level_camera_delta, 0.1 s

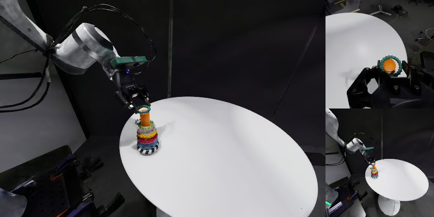R -82 220 407, 56 71 -43, -59 -3 -81, 63. Camera 428, -1 48 88, 100 2 0

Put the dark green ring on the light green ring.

R506493497502500498489
